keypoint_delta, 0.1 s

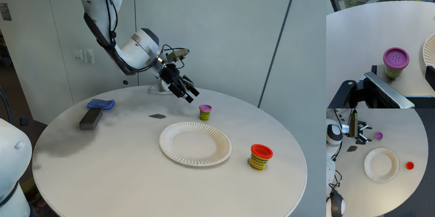R 134 252 633, 73 57 -38, -46 1 -89, 75. Camera 339, 1 43 90, 100 -2 0

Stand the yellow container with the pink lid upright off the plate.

R498501502497501495501500503
